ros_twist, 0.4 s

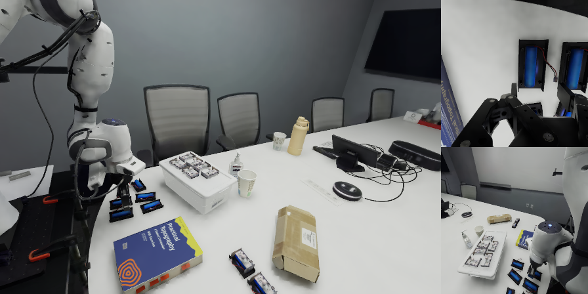R 335 121 56, 0 -1 -100, 6 100 -1, 60. Camera 293 -611 664, 47 76 -45, 87 -49 8

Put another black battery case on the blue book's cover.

twist: {linear: {x: 0.000, y: -0.001, z: -0.001}, angular: {x: 0.00, y: 0.00, z: 0.00}}
gripper: {position: 0.060}
